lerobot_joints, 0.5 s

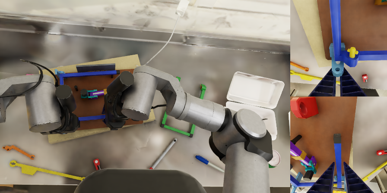R joints -69 -34 57 -102 -71 79 67, 336 40 87, 3 27 -96, -99 -14 -6, 23. L joints -69 65 -70 -120 79 81 9, 284 171 64, -1 0 -100, 13 -99 0, 10. Camera 142 10 878, 32 -13 -94, 1 -99 14
{"right_j1.pos": -69.3, "right_j2.pos": -34.3, "right_j3.pos": 57.1, "right_j4.pos": -101.5, "right_j5.pos": -71.0, "right_j6.pos": 79.1, "right_j7.pos": 67.4, "right_grip.pos": 22, "left_j1.pos": -68.7, "left_j2.pos": 64.5, "left_j3.pos": -70.0, "left_j4.pos": -120.2, "left_j5.pos": 78.9, "left_j6.pos": 80.6, "left_j7.pos": 8.9, "left_grip.pos": 9}

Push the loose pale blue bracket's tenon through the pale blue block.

{"right_j1.pos": -68.8, "right_j2.pos": -33.5, "right_j3.pos": 57.9, "right_j4.pos": -100.2, "right_j5.pos": -70.0, "right_j6.pos": 78.2, "right_j7.pos": 66.8, "right_grip.pos": 23, "left_j1.pos": -68.7, "left_j2.pos": 64.5, "left_j3.pos": -70.0, "left_j4.pos": -120.2, "left_j5.pos": 78.9, "left_j6.pos": 80.6, "left_j7.pos": 8.9, "left_grip.pos": 0}
